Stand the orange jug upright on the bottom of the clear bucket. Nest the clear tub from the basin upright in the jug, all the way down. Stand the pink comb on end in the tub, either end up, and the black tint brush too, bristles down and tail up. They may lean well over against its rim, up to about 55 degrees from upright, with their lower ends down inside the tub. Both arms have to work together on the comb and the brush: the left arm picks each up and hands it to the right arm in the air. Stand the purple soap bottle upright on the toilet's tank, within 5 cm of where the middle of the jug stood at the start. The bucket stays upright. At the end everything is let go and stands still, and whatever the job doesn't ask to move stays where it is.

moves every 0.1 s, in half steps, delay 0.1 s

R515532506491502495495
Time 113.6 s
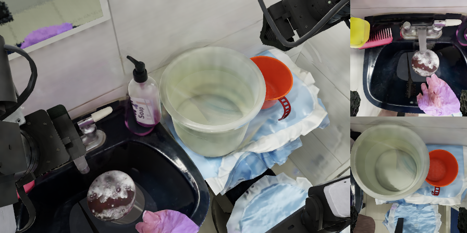C560 R548601353474588539584500554094 L452600295474589538585502553094

R530562511480506492495
R555608519465510484488
R565636527458510481490
R571652528455508479486
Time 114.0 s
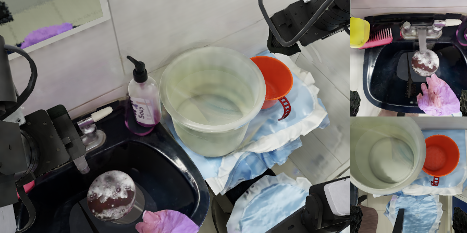C560 R554612354481594529587503549083 L452600295474589538585502553094

R575652530455506479491
R577652530454508476487
R579656530451508473491
R569652520446510470491
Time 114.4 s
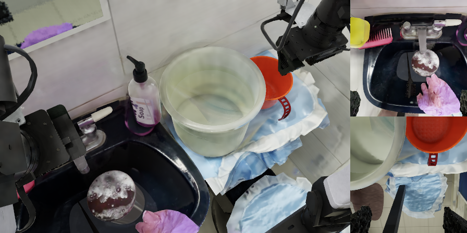C560 R565637359491600502591507541066 L452600295474589538585502553094

R561644513442510468495
R546624501442512468500
R538602500447514468500
R529562497460514473500
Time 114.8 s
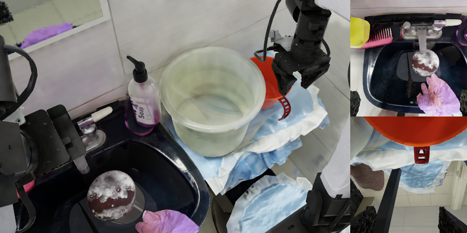C560 R572661361502597474593508536060 L452600295474589538585502553094

R523534487466512478500
R516504477475508483500
R515488472480504487500
R511482465480504490500
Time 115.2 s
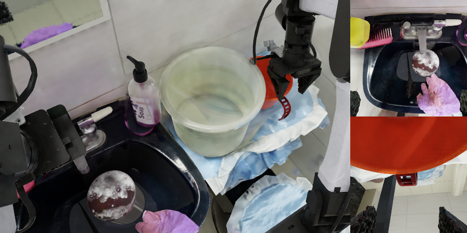C560 R574672365509592463595503530060 L452600295474589538585502553094

R511482465481502493500
R510482467481502493500
R508482466481502493500
R508484468483502494500
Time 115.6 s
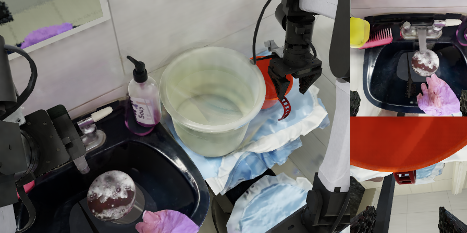C560 R575671365510592462596502530060 L452600295474589538585502553094

R506488471484502496500
R504492475486500497500
R502494483489500499500
R501496489
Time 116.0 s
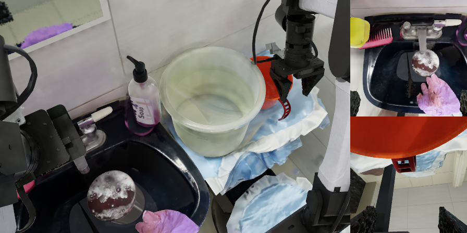C560 R576670362512589456596501529060 L452600295474589538585502553094

hold
hold
hold
hold
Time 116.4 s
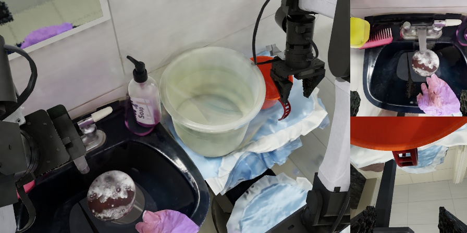C560 R576669361512588454596502529060 L452600295474589538585502553094

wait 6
R498526504502484501500
R500550504502470501500
R503574504502470501500
R501592503502474501500
R500586509504482500500
R500574513508486502500
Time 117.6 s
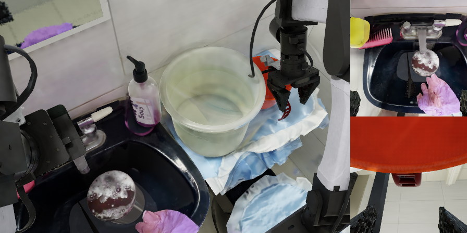C560 R576676359516587453593503537060 L452600295474589538585502553094

R500550513509490500500
R499530511508492502500
R499520506506492501500
R498516504504492500500
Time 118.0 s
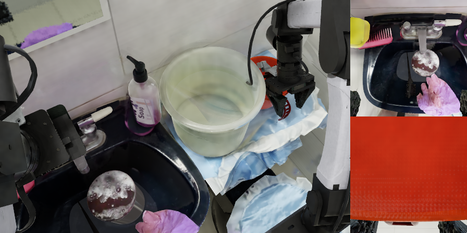C560 R576684361517588455592502540060 L452600295474589538585502553094

R498514499502494501500
R498514499502494501500
R498512499
R499508502
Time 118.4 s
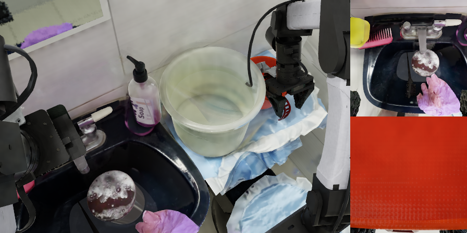C560 R576685361517588456591502541060 L452600295474589538585502553094

R499504502
hold
hold
hold
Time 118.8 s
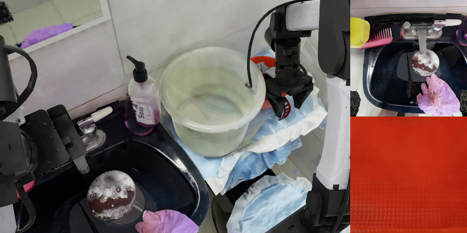C560 R576686361518589458591502542060 L452600295474589538585502553094

hold
R501500498500500500460
R501500498500500500460
R501500498500500500460
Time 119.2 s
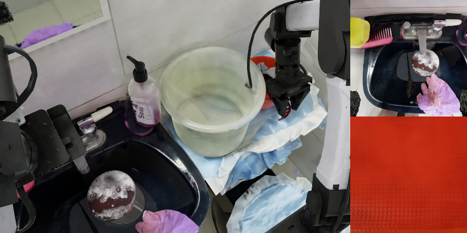C560 R576686361518589457591502542040 L452600295474589538585502553094

R500498500500500500478
R500498500500500500479
R500498500500500500479
R508470506
R518442514
R531406523500488500490
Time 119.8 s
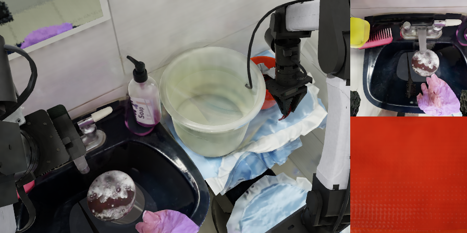C560 R576685361518588457590502543022 L452600295474589538585502553094

R540376532503476499490
R556352536503454499490
R565336536503436499490
R570328534501422498490
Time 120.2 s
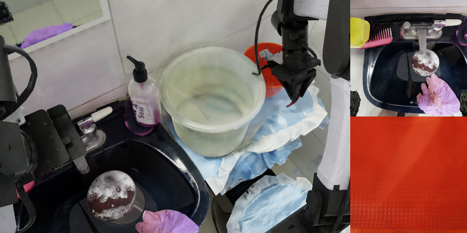C560 R580676366522589460585502552022 L452600295474589538585502553094

R574328531498416499490
R575332530496412498490
R575332530497412496490
R553344523497412496490
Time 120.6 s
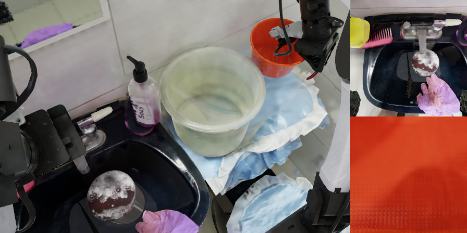C560 R591653376536590476555500583022 L452600295474589538585502553094

R534354517499412497490
R484386501499418497490
R445414489501426498490
R397444476504432497490
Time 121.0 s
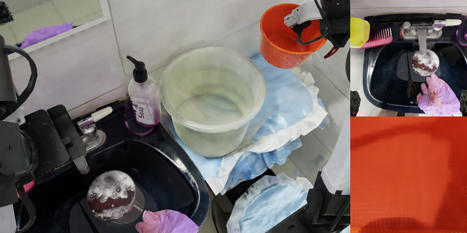C560 R595637380543590491518501598022 L452600295474589538585502553094

R364470471504436500490
R354482474509442500490
R354484481514448503490
R360484484518454505490
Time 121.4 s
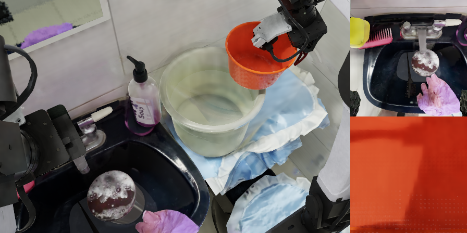C560 R572636374545589503481507598022 L452600295474589538585502553094

R366482485517456506490
R388480490519466507490
R411478494518474509490
R446478499516486508490
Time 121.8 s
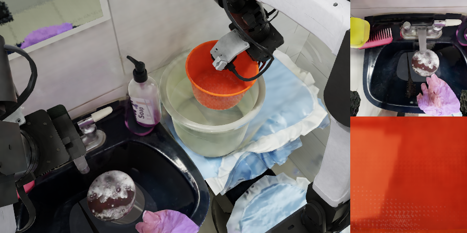C560 R549638370542589515456505590022 L452600295474589538585502553094

R469476504514492507490
R485476508512498506490
R493476510512500506490
R495476511512502506490
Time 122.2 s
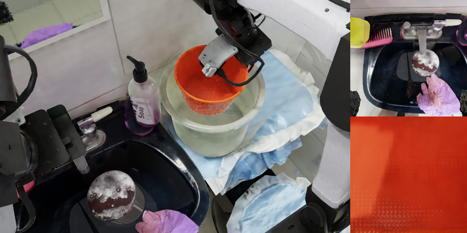C560 R544638369541589519451504587022 L452600295474589538585502553094

R495476511512502506490
R495476511512502508490
R495478511512502508490
R495478509512502508490
R496478507510502507490
R497480505509502505490
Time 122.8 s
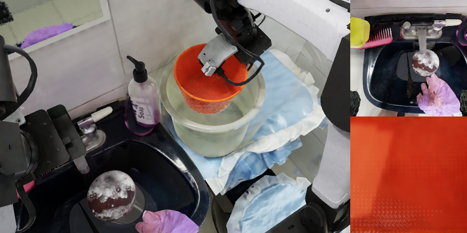C560 R544637369540589521451502587022 L452600295474589538585502553094

R498488504505502503490
R498494504
R498498504
hold
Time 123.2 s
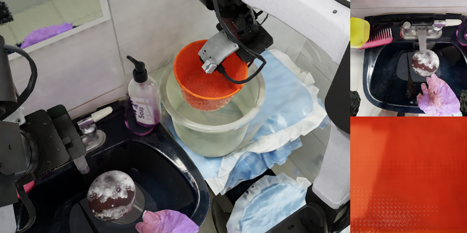C560 R544635370539589523451499587022 L452600295474589538585502553094

hold
hold
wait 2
R500532500
R500562500
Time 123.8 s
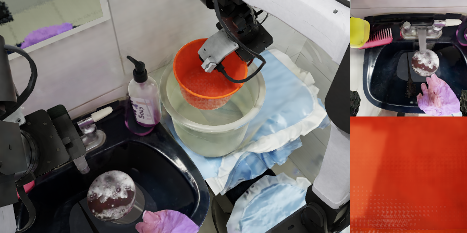C560 R544635370539589523451498587022 L452600295474589538585502553094

R501598498
R502618496
R497624501498500499490
R493626505
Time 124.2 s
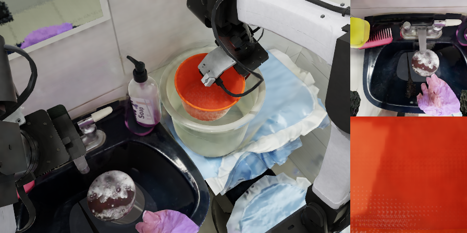C560 R544646369540589522452500587022 L452600295474589538585502553094

R490634506497500501490
R493646501492498498490
R494644495488498496490
R496636487488498496490
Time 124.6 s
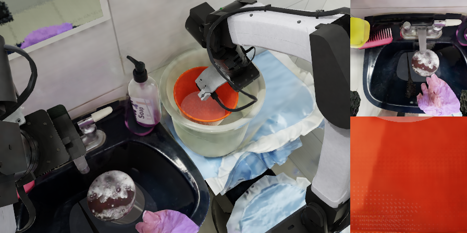C560 R544663372540588525452497588022 L452600295474589538585502553094

R496618482488498498490
R497600480489498499490
R497582480490498502490
R500574478488498501490
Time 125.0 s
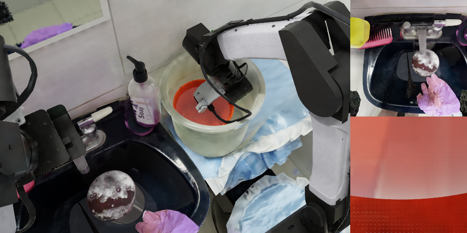C560 R544676372541588524452498588022 L452600295474589538585502553094

R501562476487498500490
R503552472487498500490
R504546471485498499490
R505542469485498499490
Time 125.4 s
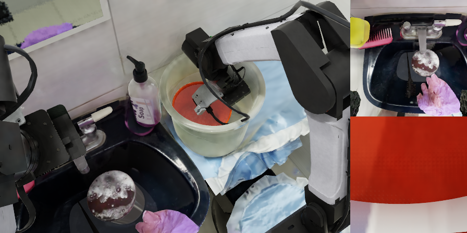C560 R543680373540588526452496588022 L452600295474589538585502553094

R506542467483498498490
R506542467483498498490
R508538468483498498490
R503526472487498500490
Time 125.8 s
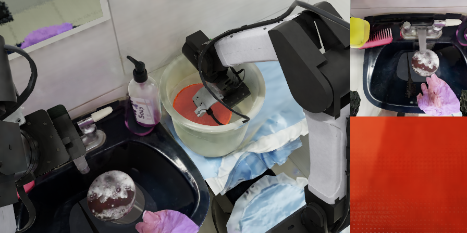C560 R543681373541588525452497588022 L452600295474589538585502553094

R499516479488498501490
R496510482490498502490
R495508484493498501490
R495508484493498501490
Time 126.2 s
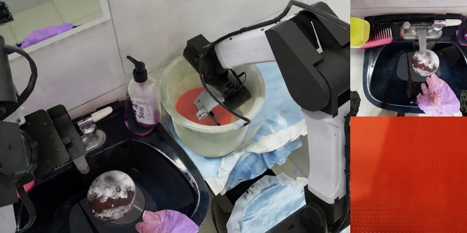C560 R545684372542588523453499588022 L452600295474589538585502553094

R497508485493498501490
R497506485493498501490
R497506485493498501490
R496506487493498501490
R496506487493498501490
R496506487493498501490
R496506487493498501490
R496506487493498501490
R496506487493498501490
R496506487493498501514
R496506487493498501513
R496506487493498501512
R503500495
R503500495
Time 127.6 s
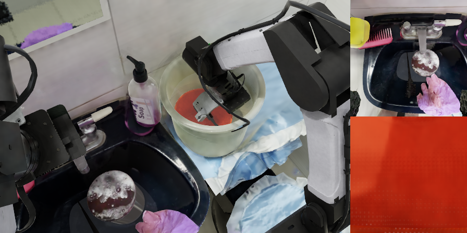C560 R544685370541589522452501588034 L452600295474589538585502553094

R503500495
R501472494
R501442494
R499394493
R496348498
R491316500511508505500
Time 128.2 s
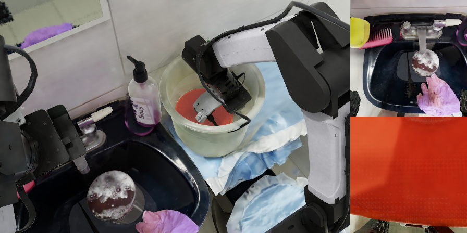C560 R543681367541590516451507587034 L452600295474589538585502553094

R498302499520518508500
R500324462528546516500
R497348427532572525500
R480380409538592535500
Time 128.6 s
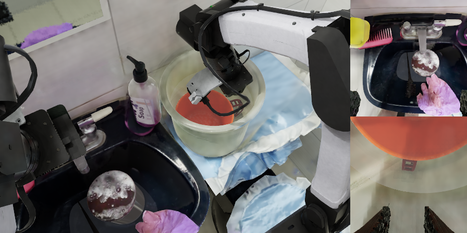C560 R538658362534593515457501590034 L452600295474589538585502553094

R464400409542604542500
R446432418543612547500
R436460424544618550500
R425478432546622551507
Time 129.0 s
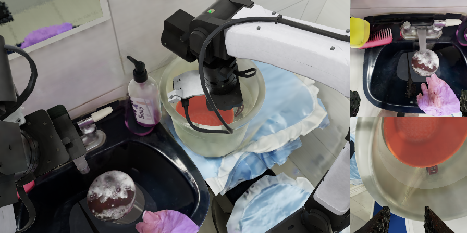C560 R529647346524596514491488599034 L452600295474589538585502553094

R413482442549624554507
R400484453552624561506
R390484464556626567500
R386500473556620567505
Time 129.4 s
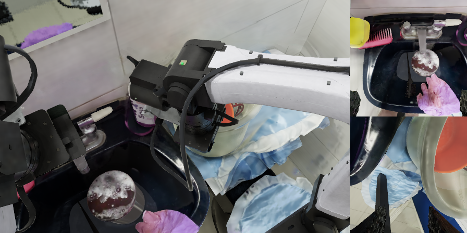C560 R516649324516597517544477587042 L452600295474589538585502553094

R384514481554614566500
R386546493551602558500
R386566502550594555500
R386586511548580552500
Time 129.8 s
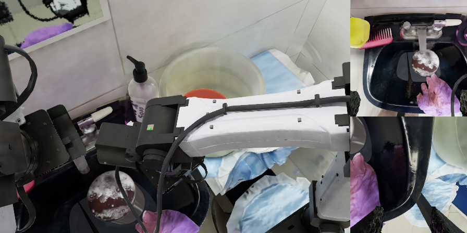C560 R502658310509596525579478557046 L452600295474589538585502553094

R382596516545570552500
R385592522544560550500
R388584525542552549500
R396552532539542547500
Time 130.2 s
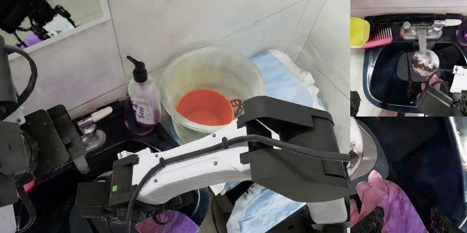C560 R493680303512594532592478531046 L452600295474589538585502553094

R394524535536534548500
R406494544533526546500
R418482546531520541500
R432474548530516533500
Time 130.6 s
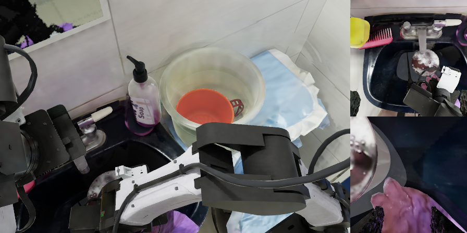C560 R486690300509593536597483519046 L452600295474589538585502553094

R439470549527512530500
R443466549528510528500
R445464550527510527500
R445464550527508525500
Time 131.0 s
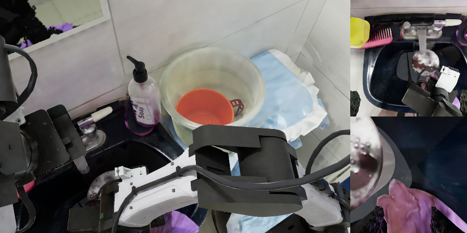C560 R485691300508593536598485516046 L452600295474589538585502553094

R447464551527508525500
R453468548527508523500
R470474541523506516500
R484478532520504510500
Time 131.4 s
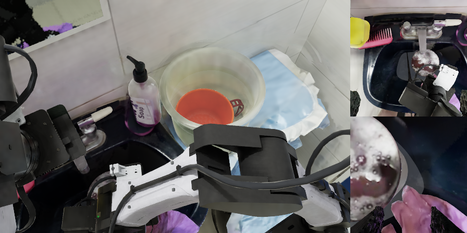C560 R480689302501592540599492514046 L452600295474589538585502553094

R491482527515502506500
R496486521510500503500
R498490512506500501500
R499492506
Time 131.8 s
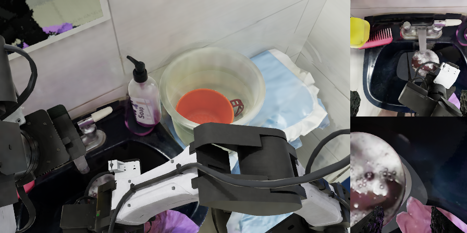C560 R478688305500589546599494512046 L452600295474589538585502553094

R500494500
R499496497
R500496496
R500496496
R502496496
R502496496
R502498496
R502498496
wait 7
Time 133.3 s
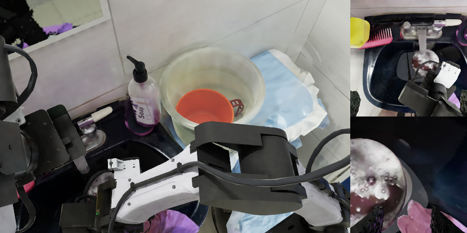C560 R478687306499588548599495511046 L452600295474589538585502553094

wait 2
R503518508
R501536516496500498500
R500554522
R501570530
R502580526
